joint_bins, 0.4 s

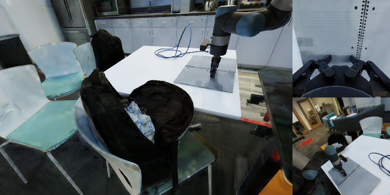R joints -227 -67 132 -155 -90 -45, 389 -227 11, 0 0 -100, -4 -100 0, 70. Camera 381 532 369, 40 -71 -57, -89 -44 -8

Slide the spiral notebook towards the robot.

119 124 136 124 128 114 210
